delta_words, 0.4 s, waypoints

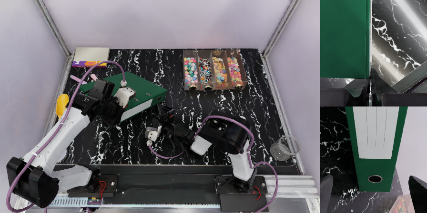R -30 851 466, -74 7 67, 26 -89 38, 86. L -182 782 398, 33 88 35, 74 -1 -67, 2. Camera 949, -1 86 51, 100 2 0

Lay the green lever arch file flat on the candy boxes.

R left 63 down 1 away 56 tipaway 3 cw 1 tipleft 2 open 1 L left 2 down 1 near 2 tipleft 1 close 2
